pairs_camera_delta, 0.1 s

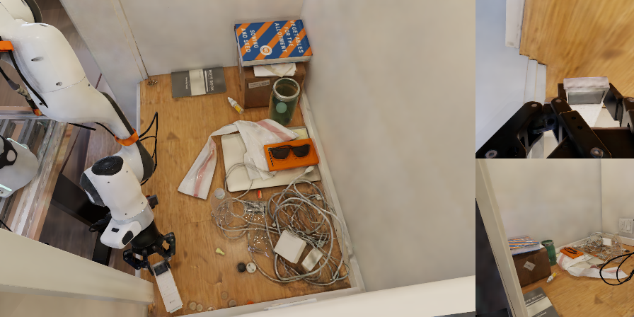R -215 300 842, 21 84 51, 92 -34 18, 44. Camera 946, 0 -45 -89

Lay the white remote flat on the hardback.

position x=-1 y=-1 z=-1 rotation rx=+0.2 ry=+0.1 rz=+0.1 grip=-40
